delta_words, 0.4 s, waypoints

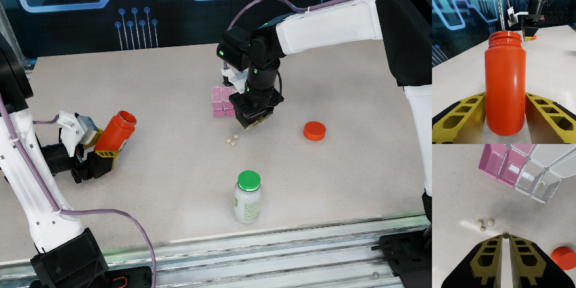R 77 576 653, -8 98 18, 84 -3 53, 9. L -231 568 573, 77 26 58, 56 16 -81, 52. Camera 620, 0 70 71, 100 1 0

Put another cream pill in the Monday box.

R left 14 up 14 away 79 tipaway 23 cw 14 tipleft 13 close 6 L right 0 close 16
